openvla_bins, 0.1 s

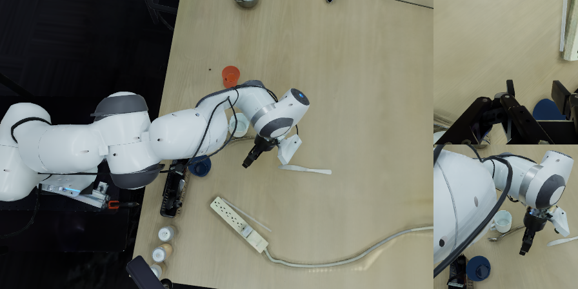R 119 63 1083, -35 59 73, -54 51 -67, 47. Camera 1166, 0 -24 -97

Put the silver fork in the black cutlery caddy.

132 121 132 138 125 117 139
